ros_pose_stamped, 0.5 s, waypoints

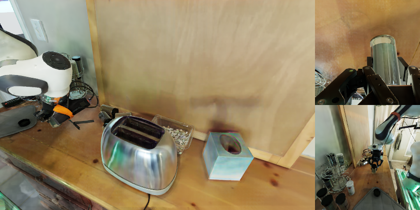R 354 62 77, 2 54 -84, -100 1 -2, 42. Camera 84 -565 526, 75 35 -57, 45 -89 5
pose: {position: {x: 0.3536, y: 0.0622, z: 0.0769}, orientation: {x: -0.676, y: 0.681, z: 0.190, w: 0.206}}
gripper: {position: 0.0420}

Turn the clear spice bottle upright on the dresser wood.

pose: {position: {x: 0.3584, y: 0.0650, z: 0.0584}, orientation: {x: -0.656, y: 0.647, z: 0.276, w: 0.273}}
gripper: {position: 0.0022}
